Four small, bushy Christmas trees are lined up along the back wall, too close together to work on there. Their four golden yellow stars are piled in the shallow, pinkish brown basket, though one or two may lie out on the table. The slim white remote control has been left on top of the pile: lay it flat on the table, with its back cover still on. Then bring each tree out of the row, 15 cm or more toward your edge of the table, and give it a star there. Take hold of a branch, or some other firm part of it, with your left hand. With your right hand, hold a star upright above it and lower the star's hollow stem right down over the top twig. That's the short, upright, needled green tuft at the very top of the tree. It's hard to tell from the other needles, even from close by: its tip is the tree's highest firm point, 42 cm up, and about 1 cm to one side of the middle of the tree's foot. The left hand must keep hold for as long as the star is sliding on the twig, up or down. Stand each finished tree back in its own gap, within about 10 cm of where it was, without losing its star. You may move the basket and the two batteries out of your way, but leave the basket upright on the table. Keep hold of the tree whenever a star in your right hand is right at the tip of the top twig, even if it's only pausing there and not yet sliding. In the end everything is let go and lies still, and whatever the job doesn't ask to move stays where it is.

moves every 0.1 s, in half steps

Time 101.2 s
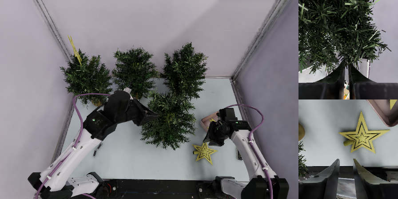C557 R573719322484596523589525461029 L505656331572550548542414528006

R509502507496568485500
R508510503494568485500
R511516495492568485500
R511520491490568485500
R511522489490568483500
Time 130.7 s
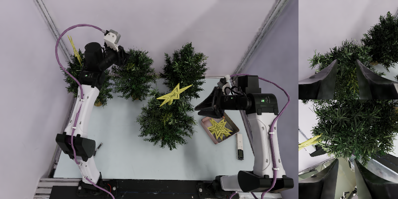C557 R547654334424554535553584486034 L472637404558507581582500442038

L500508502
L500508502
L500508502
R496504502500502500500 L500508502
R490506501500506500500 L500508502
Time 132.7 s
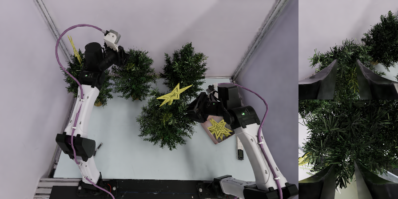C557 R534663336430556544551582475035 L471637404557508582582500443038

R498496520510502499500
R500496520508502501500
R500496518508502501500
R500496518508502501500
R500498516506502501465
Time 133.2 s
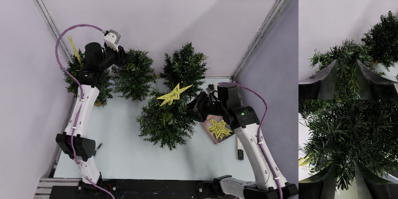C557 R534663337430555546551583477028 L471637404557508582582500443038

R501498512504502500465
R501500508502502500478
R501500506502500500488
R502500504502500500488
R502500504502500500488
R500500504
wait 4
R500496502
R500492502
R500484502
R500476502
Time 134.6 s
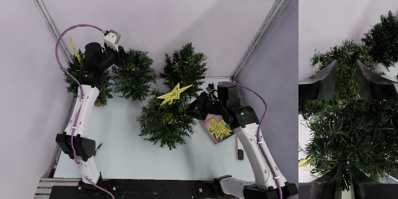C557 R534663339431555547550583477013 L471637404557508582582500443038

R500472500
R500470496
R501470490
R501470488
R502470486
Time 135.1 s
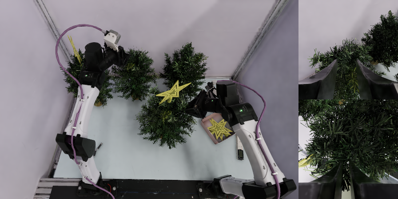C557 R534663340431555546550583476013 L471637404557508582582500443038

R504470486
R504470486
R504470486
R502472486
R500474486
R497478490504498504490
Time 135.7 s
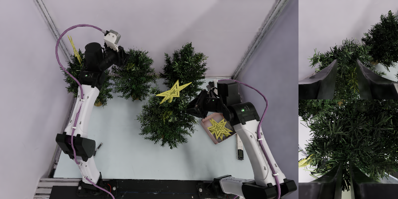C557 R534661340432557547552582475013 L471638404557508582582500443038

R497482492504498504490
R497484492
R497486494
R497488494
R497488494
R497490494
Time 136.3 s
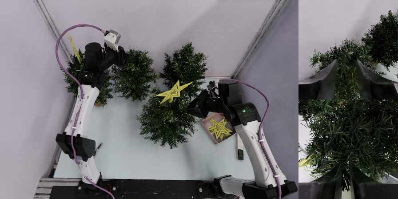C557 R535660339432556547551582477012 L471638404557508582582500443038

R496492496
R496496500
hold
hold
hold
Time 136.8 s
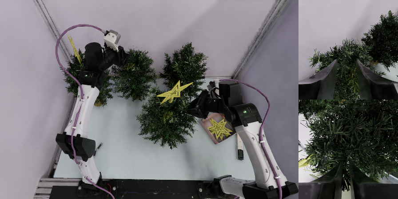C557 R534659338431555547551583477012 L471637404557508582582500443038

R500500504
R500502504
R500500504
R500500504
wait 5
R500494502 L496494496
R500486500 L491488489
R508472499498500500490 L488482485
R517466494494502501490 L486476480
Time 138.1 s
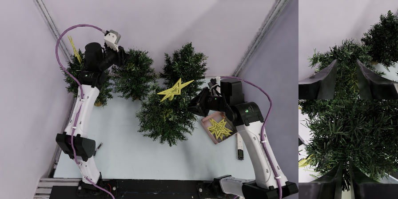C557 R534654339430552549549585480012 L472638404558508581582500442038

R534468486490508501490 L484476480
R549474479488512499490 L484476482
R565488473486518498490 L488472483
R576496468484522496490 L490470481
R587502464486524496490 L490470481
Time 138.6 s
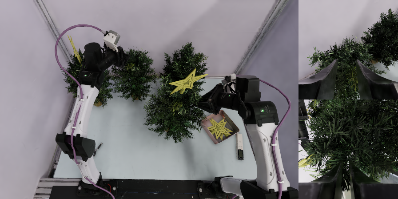C557 R545648339436552556545585472012 L471638404558509581582499442038

R590500456488524497490 L490470483
R576496452492520497490 L492468483
R572496454494518499490 L494470485
R569496456492518501490 L495478487
R567500459492516503490 L497488490
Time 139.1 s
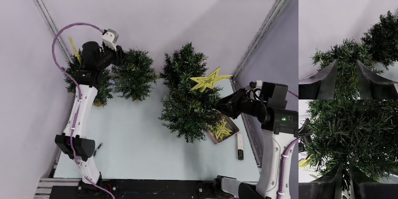C557 R563645336448553567538585463012 L470636403557509581582499442038

R573500464490520503490 L497490492
R572502466492520503490 L499490494
R562502469490516503490 L500494496
R563508479489518505490
R566514489489518507490 L500504502
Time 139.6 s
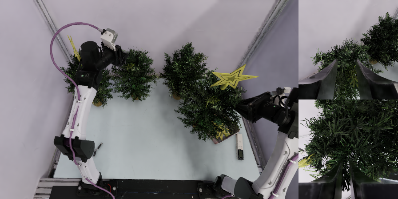C557 R580641333463553577531585457012 L470634402557508581582500442038

R561518495489516509490 L500504502
R566520506489520509490 L502504502
R567516514491520507490 L502504502
R560514517491520507490 L500504502
R567512530493524505490 L500504502
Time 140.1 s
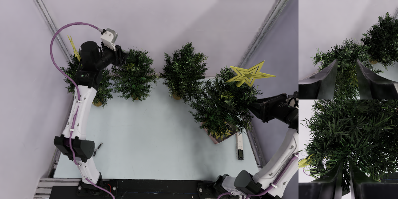C557 R594642336475553581523584451012 L470634402557508581582500442038

R570510540496528504490 L500504502
R571512544494530501490 L500504502
R576512555494534499490 L500504502
R579510563494538497490 L500504502
R577510565494540497490 L500504502
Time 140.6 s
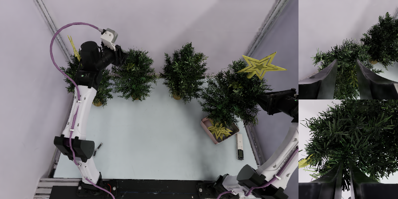C557 R606642345487553584514585449012 L470634402557508581582500442038

R572508573496542496490 L500504502
R565504580499540494490 L500504502
R557502579499538494490 L502504502
R557498585501540494490 L502504502
R556496589501542494490 L500504502
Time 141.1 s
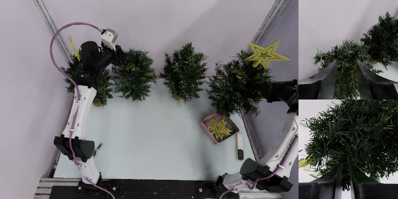C557 R614642359502553585506585447012 L470634402557508581582500442038

R553494587503542492490 L500504502
R550492590503542492490 L500504502
R550490590503544492490 L500504502
R545488580503540492490
R543490579505540493490
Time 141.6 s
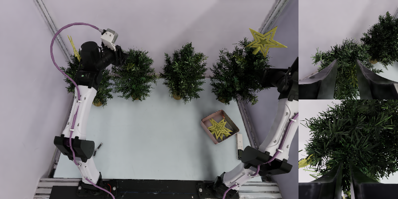C557 R618641376515552584498585447012 L470635402557508581582500442038

R542492577503540492490
R538500571503538492490
R535510564503534492490
R531528542499530494490
R531528530499526492490
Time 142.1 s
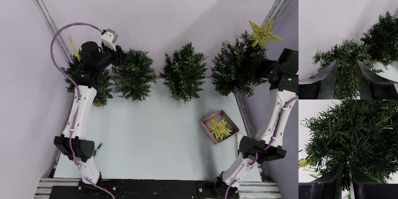C557 R619643388525552582492585449012 L470635402557508581582500442038

R530540522501522492490
R526548515501518492490
R520540502503514492490
R515506492509512489490
R511476489516512486490
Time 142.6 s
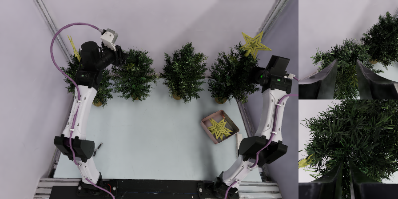C557 R621661391525560576487580441012 L470635402557508581582500442038

R509460489518510486490
R507462489515510488490
R507474491511508489490
R505488491507508491490
R503494488503508492490
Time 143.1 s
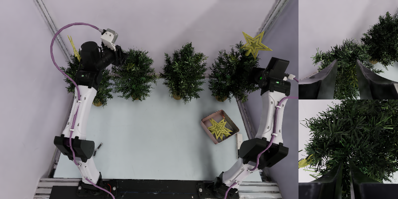C557 R621660392526557578488582444012 L470635402557508581582500442038

R503494488503506492490
R502486486505506493490
R502482486507506491490
R502476486507508491490
R504474486507508491490
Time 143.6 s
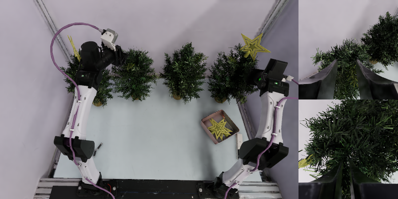C557 R621662391526557578488582444012 L470635402557508581582500442038

R503474488507508491490
R503474488505508491490
R505476491505508491490
R507480493505506493490
R511490495503506494490
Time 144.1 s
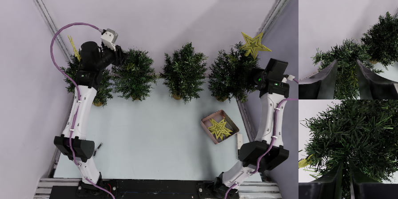C557 R620658390528554579490584446012 L470635402557508581582500442038

R512500499
R508508501
R506512503
R502512502
R502510502
R502510502
R502508502
R502508502
R502508502
R502508502
R502518502 L505506507
R502528502496498502490 L510510515
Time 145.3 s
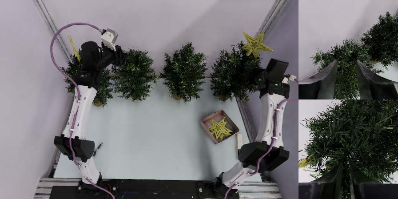C557 R621659390530554579490584447012 L470634402557508581582500442038

R502544500494498503490 L520524533
R500546496494498503490 L531536550
R499544492492498503490 L537546563
R496554485485498504490 L543550565
R496560485479498506490 L540528551
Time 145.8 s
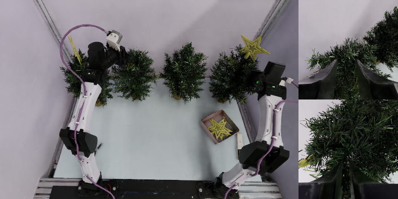C557 R621663390530554578490584446012 L473644410557511581582499442038

R496568483477498507490 L534504534506500499500
R494564481477498507525 L522482521510498497500
R493562477477498507525 L517478514510498497500
R487548458477498507523 L515482512508498497500
R479528439477498507500 L515486508
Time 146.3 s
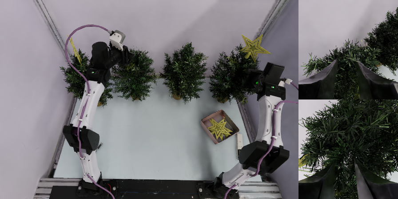C557 R621664389530555578489583445036 L474644413557509581582500442038

R465512418477492503500 L515490508
R453504400476488501500 L515492508
R439524398468474494500 L515494508502500498462
R432552408461464489500 L513494506500500498462
R428584421453454485500 L509498505500500498476
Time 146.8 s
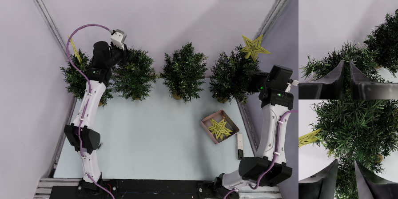C557 R615655377527552581499584446036 L476643414557507582582501442010

R427606431450448482500 L504500502500500500491
R423610437450442478500 L500496500498500500492
R420604439452440476500 L500492500498500500492
R422598439457438475493 L500484498
R427594437459438475493 L500476496
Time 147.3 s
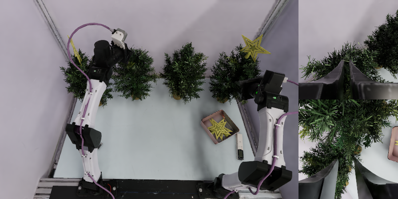C557 R605664372514561578528574438033 L476643415557508582582500443009

R429598436461438475495 L499472494
R429598434461440475500 L499470490
R430600430461440473500 L498470486
R432596426461438473500 L498470486
R436594422463438474500 L498470486506500497492
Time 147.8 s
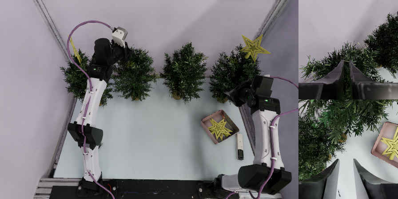C557 R595674366502567574558560445030 L477643415557511582582499443009

R441594419463438474500 L497470488506500497492
R443598415461440473500 L499470488506500497492
R444598413461438473500 L499470488506502497492
R450600412461440473500 L499472488506502497492
R456600410461440473500 L499472488506502497492
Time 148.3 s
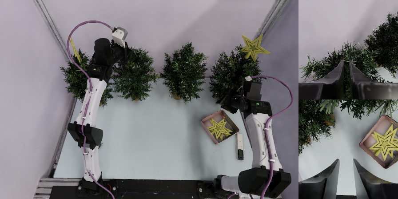C557 R587685359493574567582543462030 L476643415557511582582499443009

R466600412461440473500 L499472488506502497492
R470598412461440473500 L499472488506502497492
R478600413459438475500 L499472488506502499492
R480602413459438475500 L499474490506502499492
R487604416459438475500 L499474490508502499492
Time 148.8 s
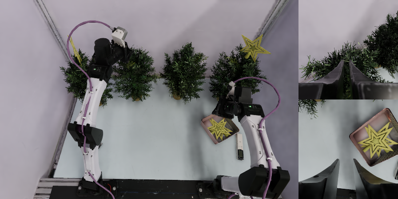C557 R585697352488582557596524486030 L477643415557511581582498443009

R489608418457438475500 L497474490508500501492
R495610423457438475500 L497476492508500501492
R500612430455438475500 L498484496506500501492
R505616436454440477500 L500496502
R511610443456444477500 L499508508
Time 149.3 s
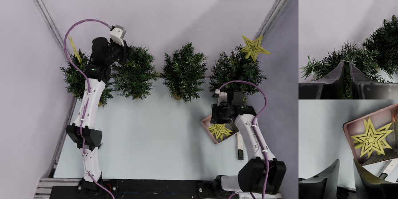C557 R585711348486589543599509514030 L476638413557507582582499443009

R510592445462454480500 L501512508
R508578449466460482500 L501514508
R506568450467464486500 L499512508
R503566452467468488500 L501514508
R502564450467472490500 L499512506
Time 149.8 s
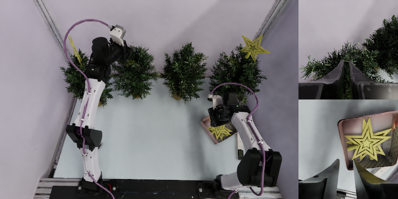C557 R588719348487592536595501532030 L476638413557507582582500443009

R502560448467476490500 L499512506
R500554446469480492500 L499512506
R498552447469482492500 L501512506
R498554445466482494500 L501512506
R498554447466482494500 L501512506
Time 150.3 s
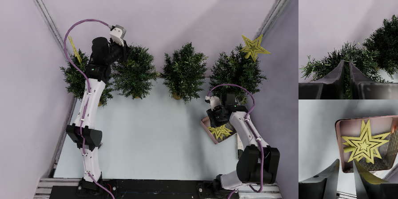C557 R589722349489593534592497539030 L476638413557507582582500443009

R496550445466486496500 L501512506
R496544443468488496500 L501512506
R495538441468490498500 L499510506
R493538441468492498500 L502510504
R493538439468492498500 L502510504
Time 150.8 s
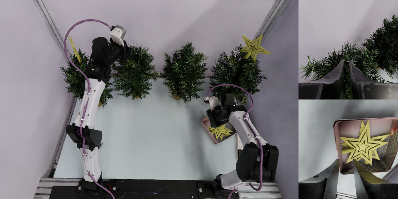C557 R589723349490594534591495541030 L476638413557507582582500443009

R493538439468492498500 L502510504
R493534441470494501500 L500506504
R496524447474496501500 L500504504
R497510457480498500500
R497504470486498500500 L498496500
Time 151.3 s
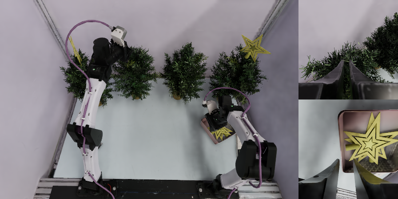C557 R588728344489597524590499544030 L477640414557509581582499443009

R499502478490500501500 L498492496
R498500486 L498490496
R499500494 L498490496
L498490496
L498490496
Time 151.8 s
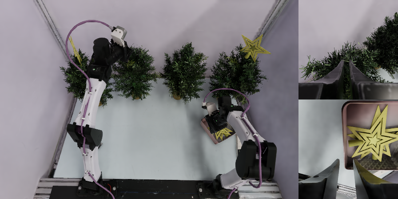C557 R588728341489597520589501545030 L477640414557509581582499443009

R500498504 L498492496
R500498504 L498490496
R500498504 L498492496
R500498504 L498492496
L498492496
L498492496
L498492496
L498492496
R495508506 L498478496504500500492
R493518507 L500464496506502501492
R487542511 L501440490510502499492
R482562514 L505436489512504501492
R482564514 L510462481504506502492
R488554519 L515490476495506506492
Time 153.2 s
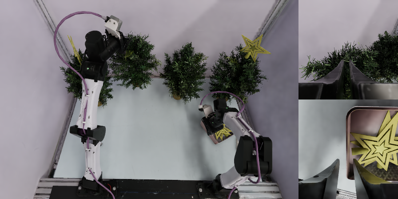C557 R586736342488598517589502546030 L476620410558493581582507443009

R496532520506502499500 L520530462485504506492
R498518518506502499500 L526546449481502506492
R499510512 L529538423485498504492
R499508508 L524504394496492500492
R500508504 L514444411517492494492
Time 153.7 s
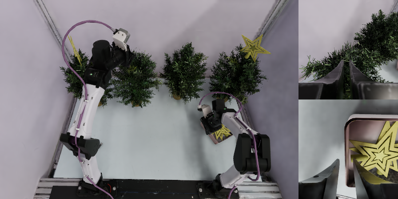C557 R585739344488597520589501546030 L481633397559512580580501440009

R500506502 L511422423527484491492
R500506500 L508442432521476490492
R500506500 L505480456511476495492
R500506500500502500469 L511504455500472496492
R500504500500500500470 L511510455498466496492
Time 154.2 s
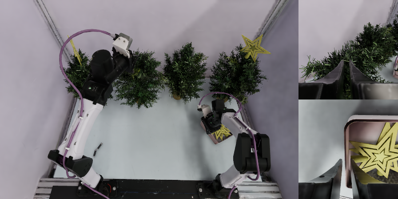C557 R585739344489597521589501545011 L485623383553500585585505447009

R502502500500500500481 L509518453494456495492
L508514447494448495492
R496502496 L501510452494444495492
R496502496 L495518457492438497492
R496502496 L490532465490436501492
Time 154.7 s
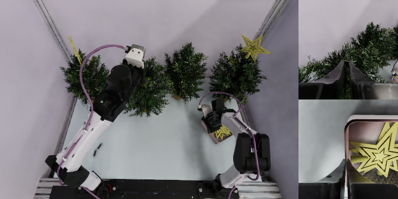C557 R586739345490597521589499545004 L493623371533501595595503467009

R496502496 L490542467487436505492
R496502496 L491546471487440507492
R496502496 L493548475487444509492
R496502496 L496548483487452511492
R496502496 L500546486486458513492
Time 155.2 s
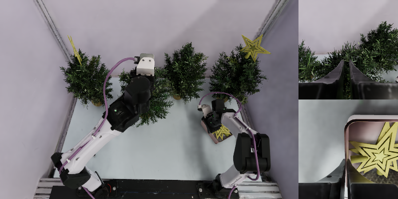C557 R586739345490597521589499545004 L494625363506502600600503494009

R496502496 L499548490489468511492
R494502495 L499550492491474511492
R494502495 L498566498491482511492
R494502495 L502582502491486511492
R494502495 L506578505491490511492
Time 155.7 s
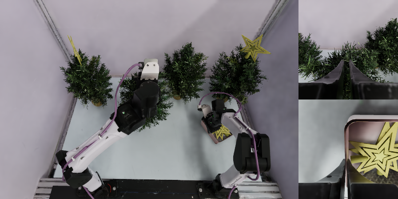C557 R586739345490597521589499545004 L494631362495505600600505505009

R494502495 L502566500493494509492
R494502495 L496546496496494504492
R496500498 L497544494
R496500498 L497542494498496504492
R496500498 L497538494495496506492
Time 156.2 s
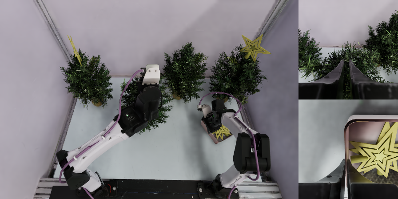C557 R586739345490597521589499545004 L495637362494505600600506506009

R496500498 L496538496495496506492
R496500500 L496536496495496506492
R496500500 L496540496495498506492
R496500500 L498532496498498504492
R496500500 L500522496498500502492
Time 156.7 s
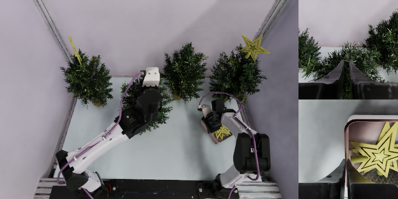C557 R586739345490597521589499545004 L495639362494505600600505506009

R496500500 L500518496
R496500500 L500518496
L499522494
L498524496495498506492
L498526496495498506492
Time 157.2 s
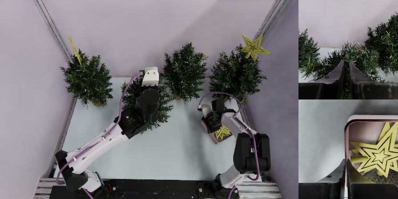C557 R586739345490597521589499545004 L495638362494503600600502506009

L498526496495498507492
L500526496495498507492
L500518496495500506492
L498510498
L496506500
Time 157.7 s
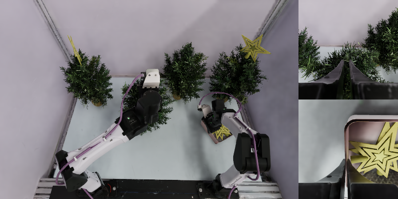C557 R586739345490597521589499545004 L495641361495504600600504505009

L496506500
L496504500
L496504500
hold
hold
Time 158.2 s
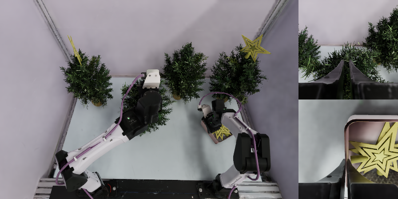C557 R586739345490597521589500545004 L495642361494505600600506505009

hold
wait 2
R496488500 L502518502495498507527
R496476498 L502536502490498513527
R482456482500500500497 L502530498490498513524
R469434468500502498497 L507526495490500513500
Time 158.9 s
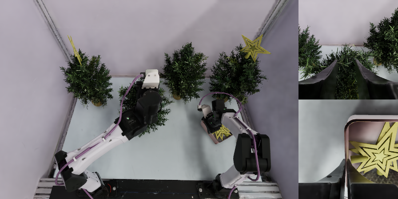C557 R585738343488597520589501546003 L494641361493506600600506507035

R471436471 L509526495490502513500
R464444460503506492497 L512510485493504511500
R469458452505508489498 L511494477493504509500
R466462442506510485498 L509480471493504507500
R480464460508512483498 L509480477493504505500
